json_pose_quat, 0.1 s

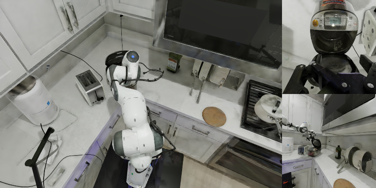R 488 242 328, 47 33 -82, -57 82 0, 87. Camera -358 -96 1194, 60 16 -78, 25 -97 0
{"arm": {"position": [0.488, 0.242, 0.328], "rotation": [0.287, -0.286, 0.910, 0.090], "gripper": 0.087}}

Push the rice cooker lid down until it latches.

{"arm": {"position": [0.492, 0.244, 0.330]}}
